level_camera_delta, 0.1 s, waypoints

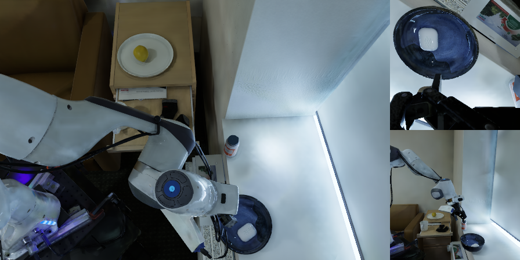R 79 825 183, 34 93 13, -58 10 81, 88. Camera 1052, 1 89 45, 100 -1 0

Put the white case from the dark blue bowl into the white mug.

R560540460497501494500
